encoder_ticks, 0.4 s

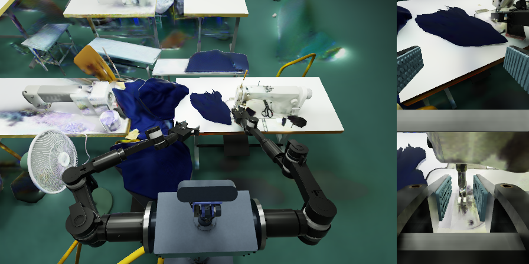R joints -22 87 -17 9 12 80, 866 -293 34, 91 4 -41, 4 -100 1, 25. L joints 7 58 -93 137 -40 124, 614 32 172, 73 -44 -53, -47 -88 8, 84. Camera -136 38 1234, 55 -3 -84, -3 -100 2
1794,3043,1855,2153,2188,2953,25,2125,2705,990,3609,1596,3460,84

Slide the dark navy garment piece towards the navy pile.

1800,2811,1473,2136,2321,2972,27,2125,2705,990,3609,1596,3460,84
